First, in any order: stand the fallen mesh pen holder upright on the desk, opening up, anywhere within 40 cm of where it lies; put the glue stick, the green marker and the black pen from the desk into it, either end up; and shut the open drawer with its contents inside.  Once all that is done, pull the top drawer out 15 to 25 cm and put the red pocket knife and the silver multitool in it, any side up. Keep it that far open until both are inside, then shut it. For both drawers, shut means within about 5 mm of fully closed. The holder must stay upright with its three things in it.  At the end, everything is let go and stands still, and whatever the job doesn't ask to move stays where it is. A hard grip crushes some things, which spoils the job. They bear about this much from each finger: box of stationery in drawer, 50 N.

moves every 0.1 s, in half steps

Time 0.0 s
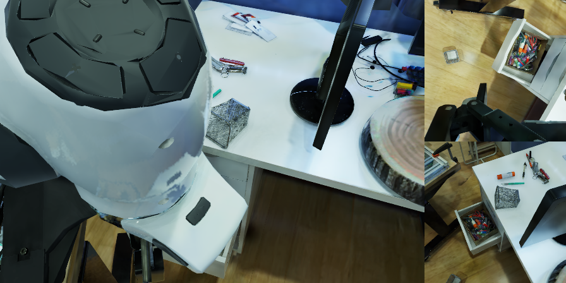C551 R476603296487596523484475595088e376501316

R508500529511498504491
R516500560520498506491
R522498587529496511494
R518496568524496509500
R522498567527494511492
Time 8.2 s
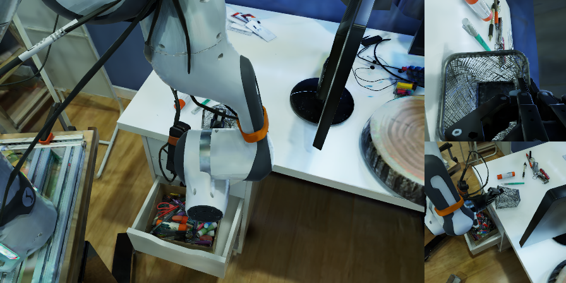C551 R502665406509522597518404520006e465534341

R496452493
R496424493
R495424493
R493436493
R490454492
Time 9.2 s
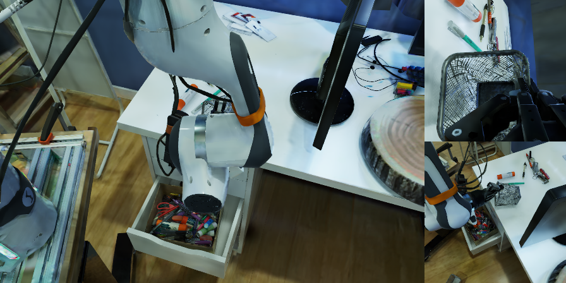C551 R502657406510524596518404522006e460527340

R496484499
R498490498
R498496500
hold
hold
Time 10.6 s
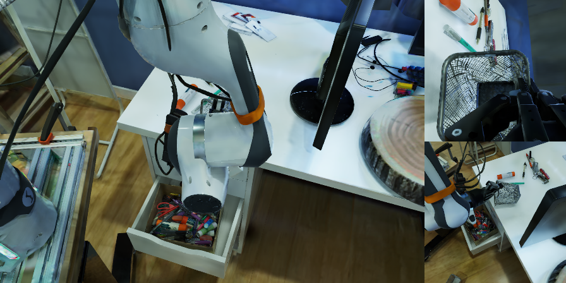C551 R501655405509523597519404521006e459525340

hold
hold
hold
hold
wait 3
R498480502489488498495
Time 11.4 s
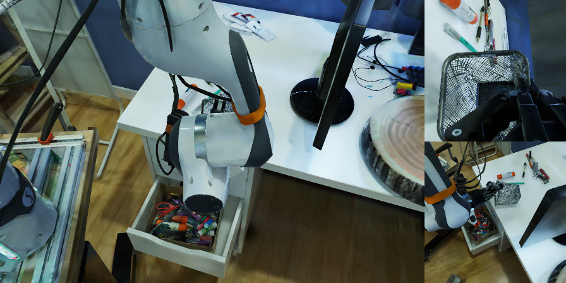C551 R501655405509523597518404521006e459525340

R498460502477478496495
R503442504466470494495
R507426505458468492495
R505416507453466491495
R503416505453468491495
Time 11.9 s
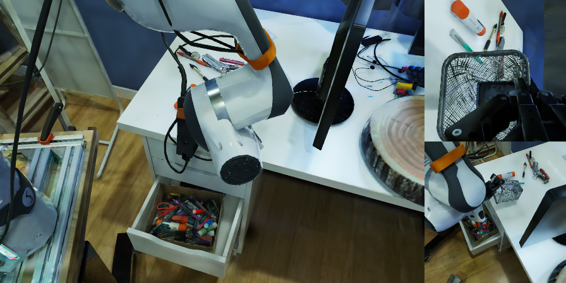C551 R501647406489540591507409541006e450517340

R501420504453468491495
R502426502455470491495
R505434503455470489495
R509440506455470489495
R513446514457472488495
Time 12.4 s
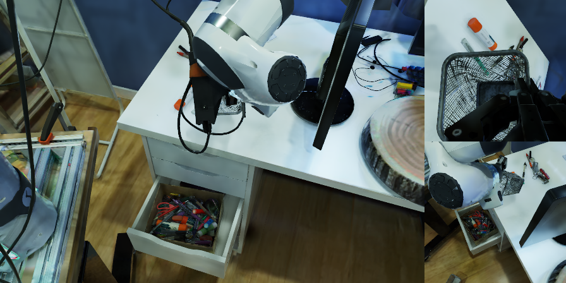C551 R501635407471563572489423563006e438509340

R516450519457472488495
R522456526459472488495
R525462534459470488495
R529472543459470488495
R531480553461470489495
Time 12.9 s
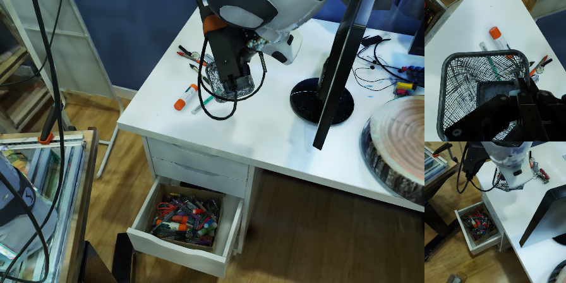C551 R503628411464582545468444576006e435508343

R532498557462468491495
R532512559460468494495
R531526553460468494495
R531536551460468494495
R529542545462466491495
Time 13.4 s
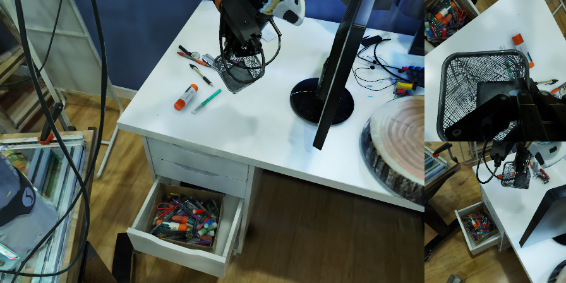C551 R506630418461591514448466578006e440515354

R527546542462466491495
R524550538462466491495
R522552536462466491495
R519556533462466491495
R518560529462466491495
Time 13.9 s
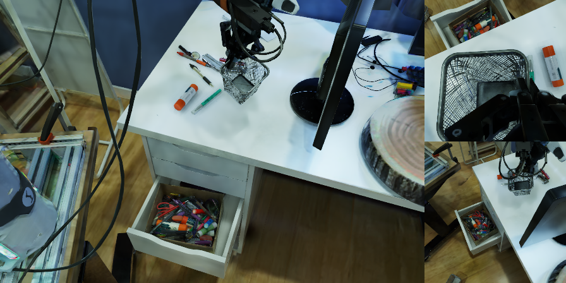C551 R508641421466592482429488569006e445527366

R516562527461466489495
R516562527461466489495
R516566527461466489495
R518566527461468489495
R515550526472476491495
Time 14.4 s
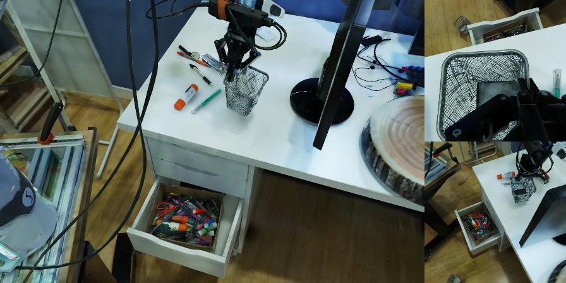C551 R509653422478585453414506551006e447541378

R515546524480484492495
R515538522486488493495
R512532518491492494495
R509526516493492495495
R505522517495494495495
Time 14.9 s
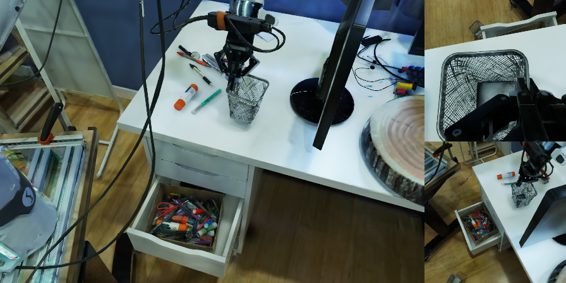C551 R510661422483581444411512544006e447551384

R504518518497496496495
R502514518
R500514518
R499514516
R499514516
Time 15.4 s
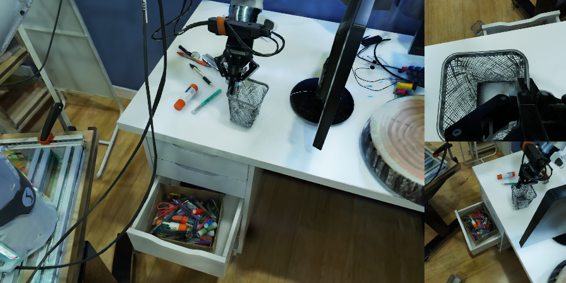C551 R511665422484581443411513543006e448555385

R499508516
R499506516
R499506516501500496523
R499506516501500496523
R499506516501500496522
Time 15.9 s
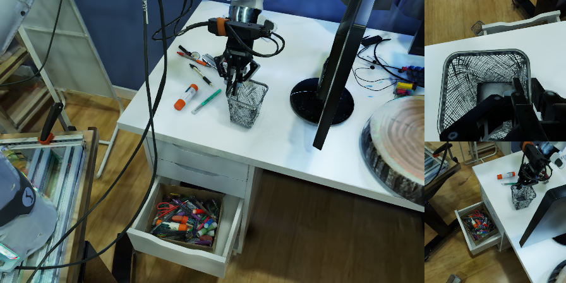C551 R511665422484580443411513543021e448555385

R499504516501500496512
R499504516
R498502513
R500502508
R501502504
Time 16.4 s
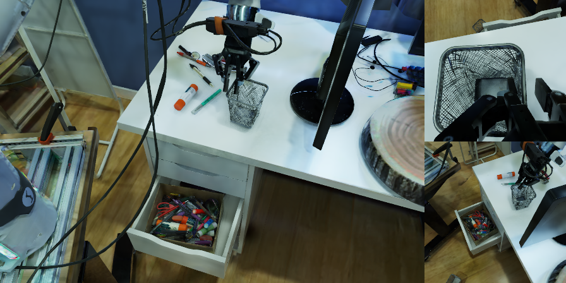C551 R510666424486581442411515543029e447556386

hold
hold
hold
hold
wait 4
R500476512
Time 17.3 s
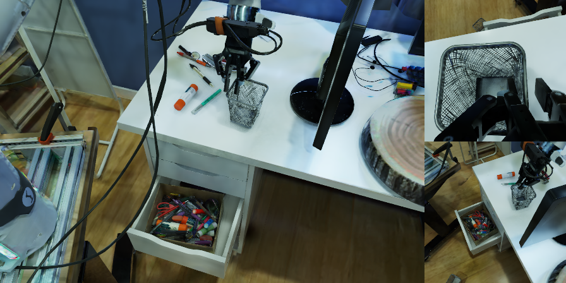C551 R511666425486581443411515543029e447556386

R503450524
R491420538503500504505
R474398546503502505505
R448420555506502509512
R428446559506502511508
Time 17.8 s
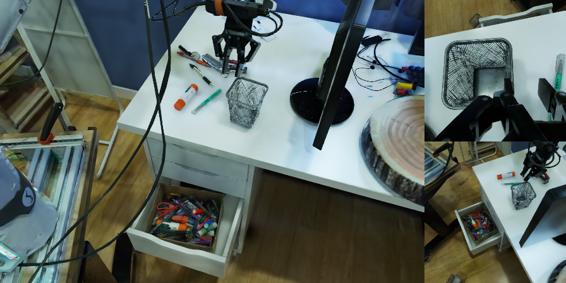C551 R510656432485583446411513544036e446555386

R426472549504502509506
R427506541504504509500
R430528538504504507500
R436538535504504507500
R440554536503504505507
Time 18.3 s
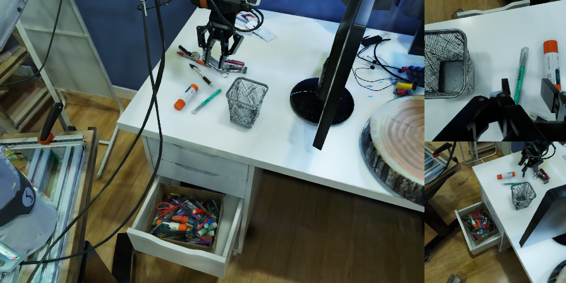C551 R498657442480585451412506546042e444555388

R442560538505504505507
R446560537505504505505
R461542528
R468534525
R474526524502502502500
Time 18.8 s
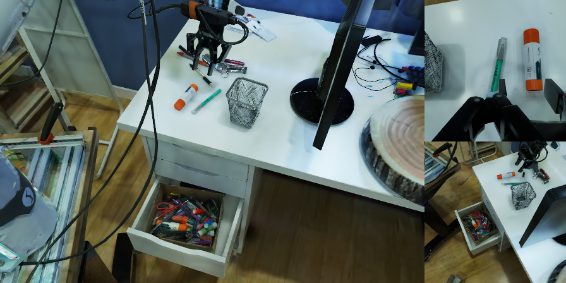C551 R489668448477585454412502548049e443559390

R476524525504502501500
R478522525
R480518520
R481516518502502502500
R483514518
